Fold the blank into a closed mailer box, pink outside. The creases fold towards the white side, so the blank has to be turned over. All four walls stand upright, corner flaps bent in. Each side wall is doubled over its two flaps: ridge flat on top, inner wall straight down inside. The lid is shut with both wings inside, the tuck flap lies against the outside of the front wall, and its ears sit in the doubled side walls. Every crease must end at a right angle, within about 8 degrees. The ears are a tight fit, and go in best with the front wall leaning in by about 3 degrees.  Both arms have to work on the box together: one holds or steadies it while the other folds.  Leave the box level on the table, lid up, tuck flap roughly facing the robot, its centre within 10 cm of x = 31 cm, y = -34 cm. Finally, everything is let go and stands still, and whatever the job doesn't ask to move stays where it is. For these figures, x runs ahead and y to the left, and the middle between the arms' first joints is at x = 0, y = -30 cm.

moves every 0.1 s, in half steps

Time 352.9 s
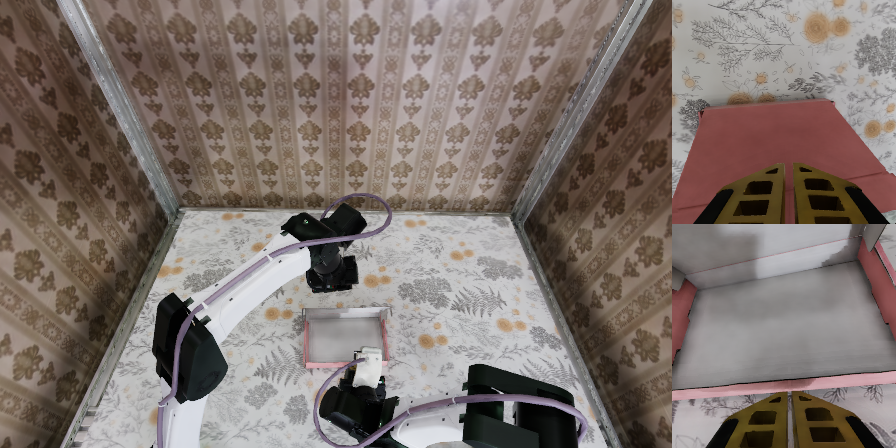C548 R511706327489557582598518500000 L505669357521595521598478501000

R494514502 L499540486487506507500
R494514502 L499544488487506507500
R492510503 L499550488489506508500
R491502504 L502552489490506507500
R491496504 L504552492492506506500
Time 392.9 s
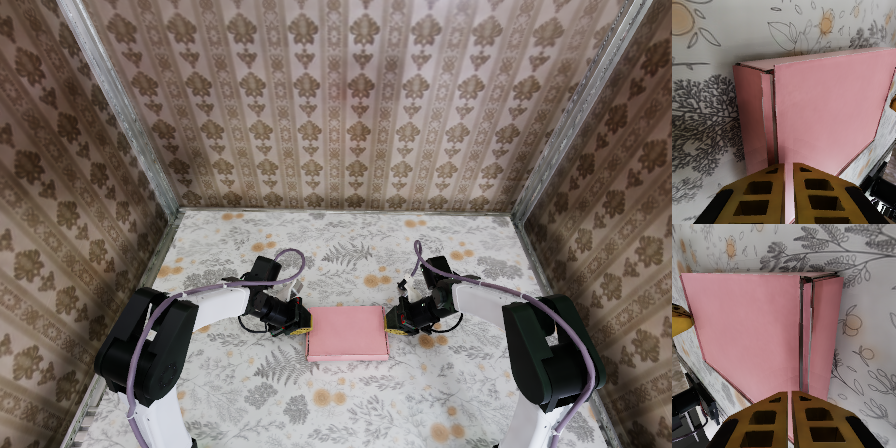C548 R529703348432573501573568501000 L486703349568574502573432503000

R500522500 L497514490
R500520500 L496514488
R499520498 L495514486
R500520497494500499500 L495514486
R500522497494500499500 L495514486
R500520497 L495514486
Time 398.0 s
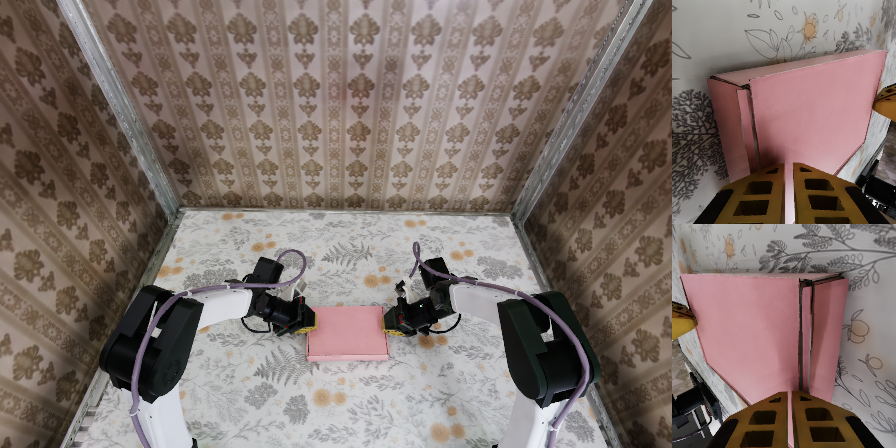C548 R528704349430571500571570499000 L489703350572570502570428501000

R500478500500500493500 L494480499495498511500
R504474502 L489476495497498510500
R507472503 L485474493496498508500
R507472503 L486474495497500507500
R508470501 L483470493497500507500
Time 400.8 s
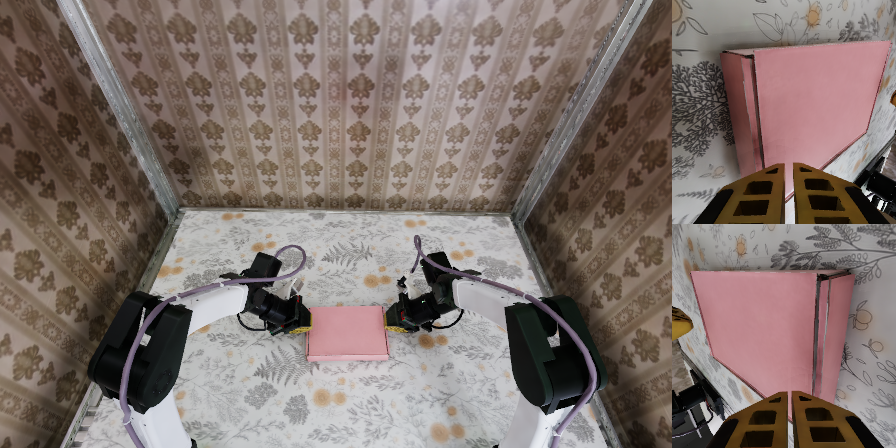C548 R529700348432573499573568500000 L486699348567575500574433503000

hold
R503494488510500490500 L499490488510502507500
R507482475519498482500 L495482476519504516500
R511474465530496473500 L490474463529504523500
R514468458537496469500 L487480451532506531500
R518482453540496464500 L484500440531506537500
R522500452541498461500 L481514440531504539500
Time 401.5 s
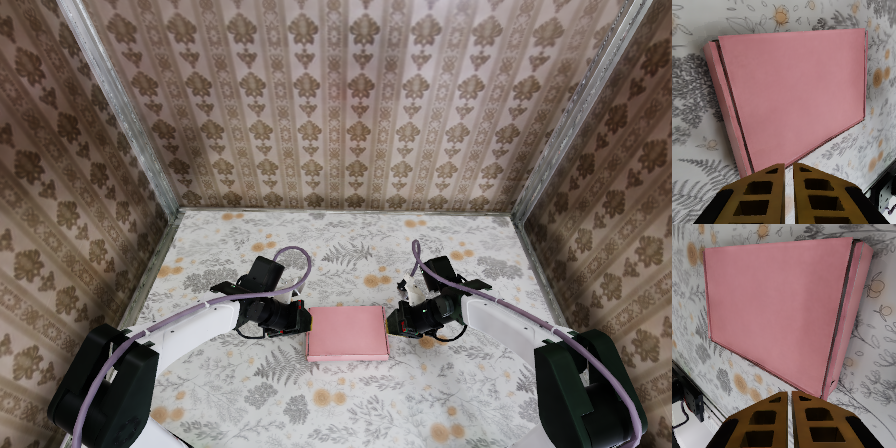C548 R529693341440579509580559514000 L486691341559580513581443487000

R524510451542500460500 L476522436530502542500
R526510457542502460500 L475520442532500541500
R528506463546504462500 L474516447536498540500
R527502469548504463500 L472516451536496540500
R527508469546506464500 L472522454535494539500
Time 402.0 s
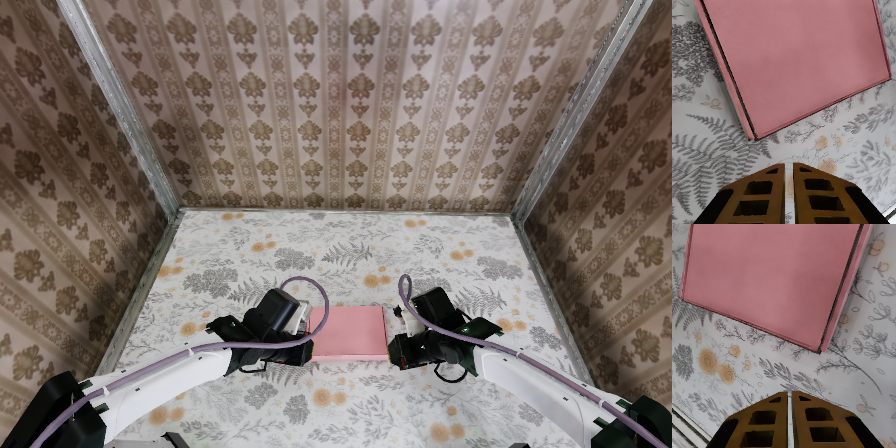C548 R530692327454586523587537532000 L486690328544585528588465469000

R525512472546508464500 L471528459534492537500
R526516479543512467500 L467532465533490535500
R528516487541514471500 L467530472531488532500
R528510497538516478500 L470524482527488527500
R525506511531516485500 L471518494521486519500
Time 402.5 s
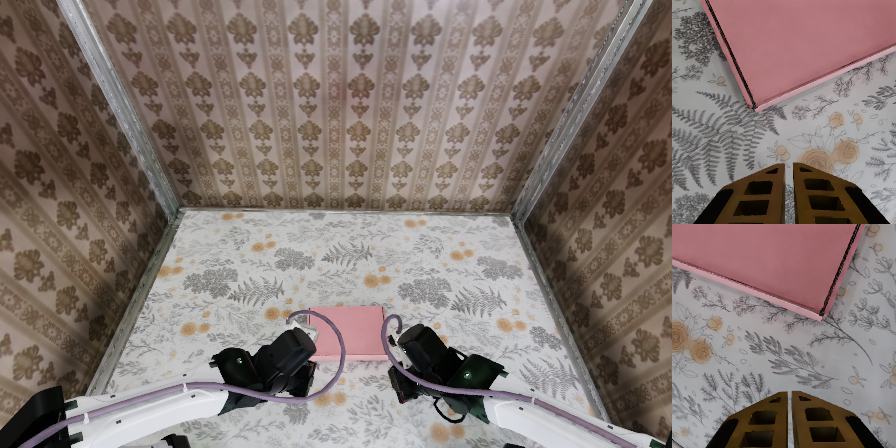C548 R531695318467587537590516541000 L485693319531586541591485461000

R522502514529516489500 L472518495517486517500
R519502513527516490500 L473518493516488516500
R515502504527512490500 L476518488516490516500
R515502504526512491500 L473520487516492516500
R516502506526512491500 L472520488517490517500
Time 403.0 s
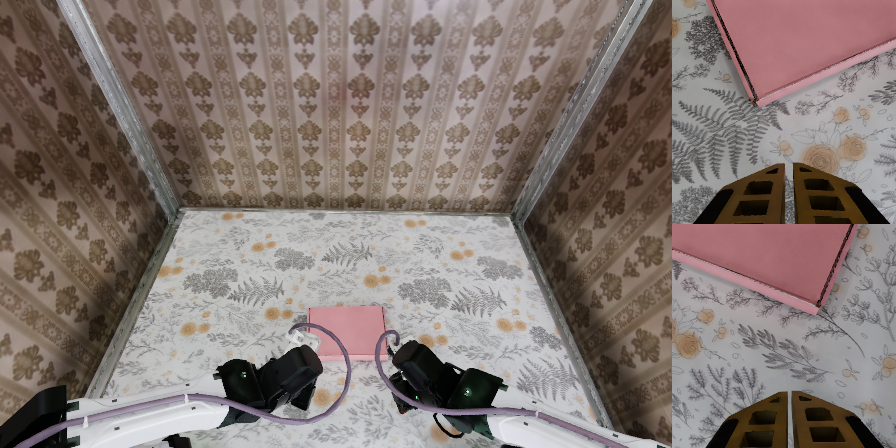C548 R532695315473586544590507543000 L485693316527584548592493461000

R517502507526514491500 L472518488516490516500
R518500512523514494500 L474516494512490513500
R517498517520514498500 L470518499509490513500
R517498520517514500500 L468518503507490513500
R514498517514512499500 L471520501505492511500
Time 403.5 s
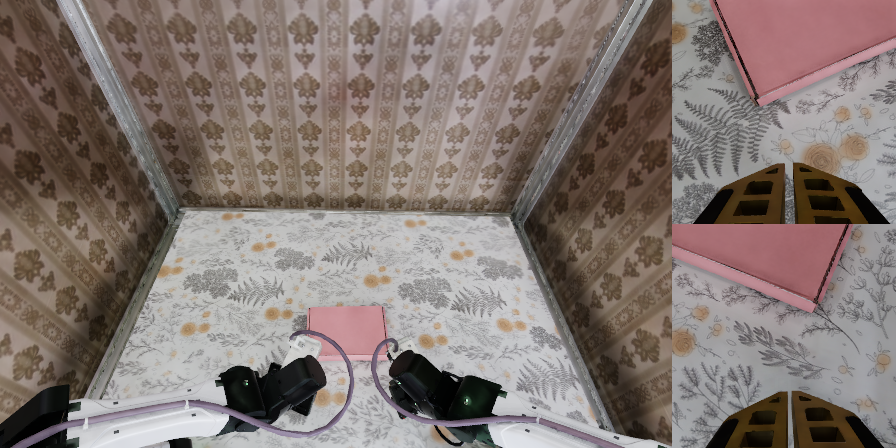C548 R532696315475585547590503543000 L485693316525582552592496461000

R514498517514512499500 L472520498504492512500
R513498515514512499500 L472520498504492512500
R511498515513510501500 L477516499504494509500
R507496513510508500500 L483512500503496508500
R503494510507506500500 L490506500
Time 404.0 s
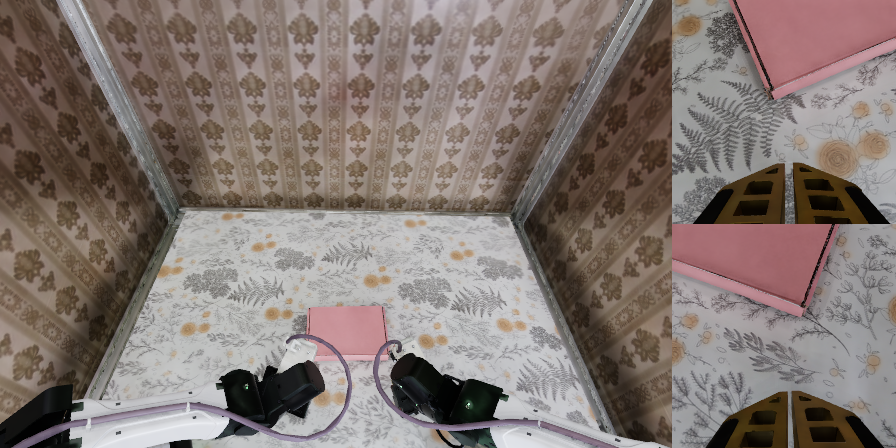C548 R534696316477582552592501538000 L482695316520582554593501464000

R502496506 L496502501
hold
hold
hold
hold
R500494497500498500540 L500494497498500501540
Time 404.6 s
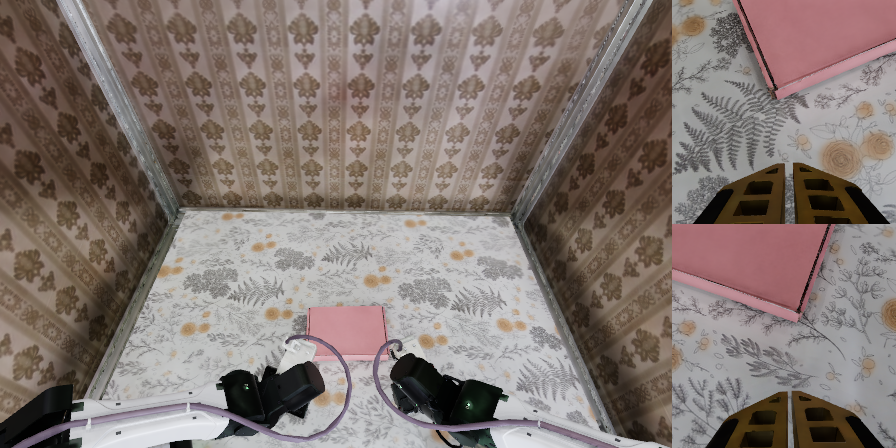C548 R534695317478581554593500537007 L481695316519582554594502465007

R499484496500498500540 L500484497498500501540
R501476494500498500540 L502476496499500498540
R500470493499498498540 L508464497500500497540
R503468493498500497533 L514452499503500493533
R501462494498500497514 L518444502503500490514
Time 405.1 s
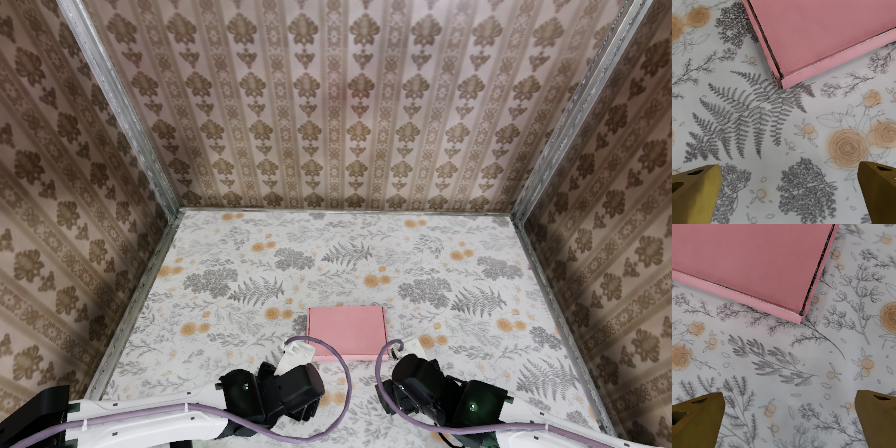C548 R534692316477580555592501538078 L480694314516583553593505464078

R504460495 L515444504503500490500
R505460494 L512446503504500492500
R507472493 L511456502503500493500
R505480494496500495500 L512464503503500493500
R508488494496500495500 L512470503503498493500
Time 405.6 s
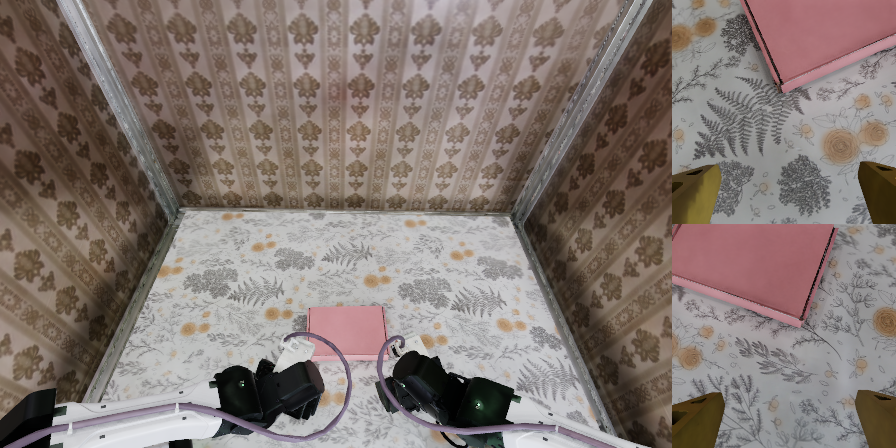C548 R534688316477580555593501538078 L480690314516583553593505464079

R505488496 L514470505504500492500
R503486498 L516470506503500490500
R502486499 L516470506503500490500
R502488499 L515474507503500490500
R503494498 L510484503503500493500
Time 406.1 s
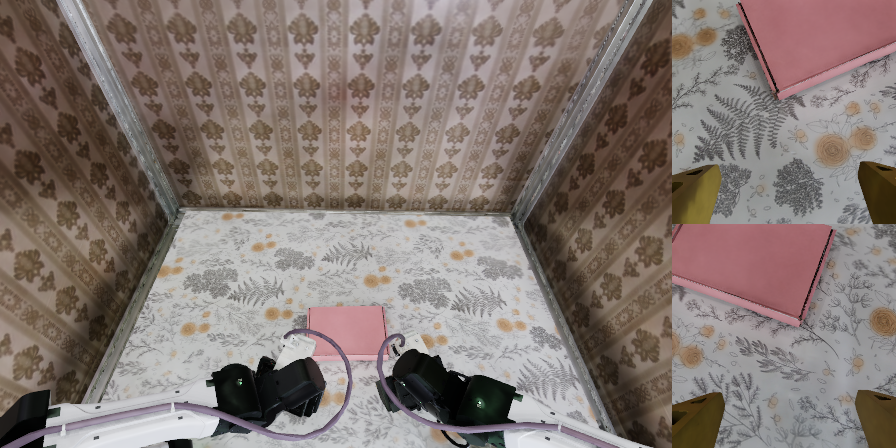C548 R534687316477581554593500538078 L481687314519582554593502464079

R503500498 L503494500
hold
hold
hold
hold
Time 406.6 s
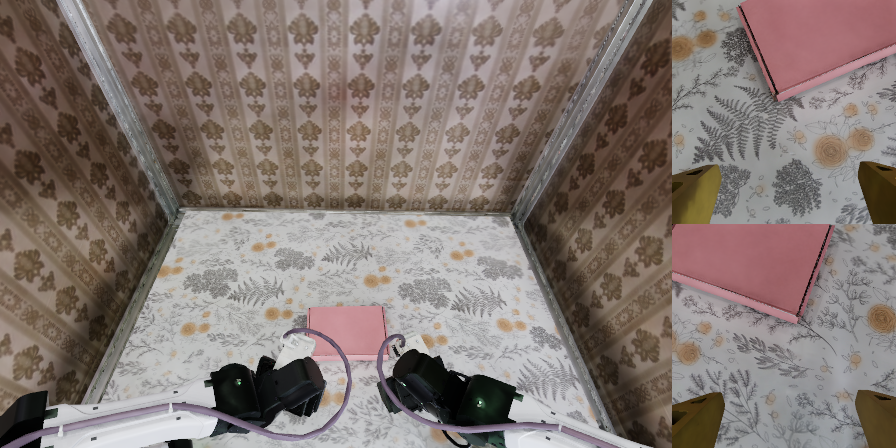C548 R534687315478581554593500538078 L481687314519582554593502464079

hold
hold
hold
hold
hold
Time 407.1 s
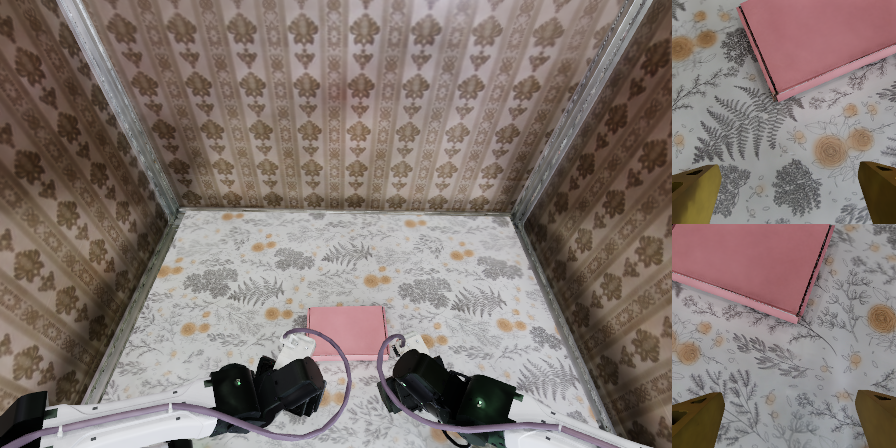C548 R534687315478581554593500538078 L481687314519582554593502464079

hold
hold
hold
hold
hold
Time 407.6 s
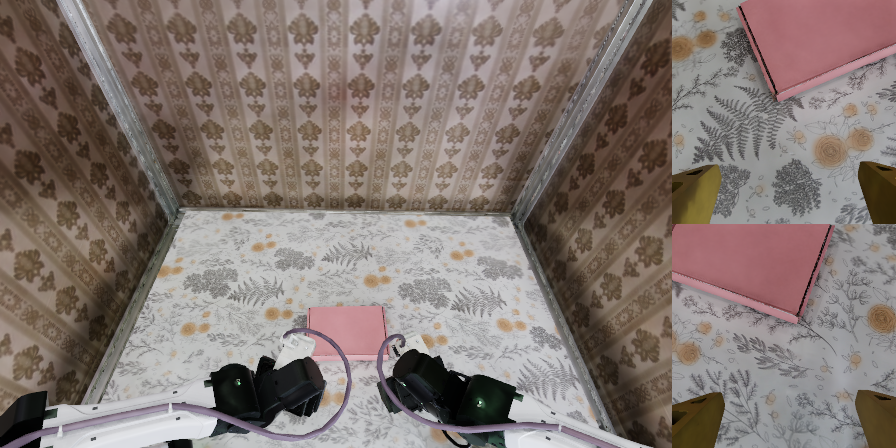C548 R534687315478581554593500538078 L481687314519582554593502464079

done
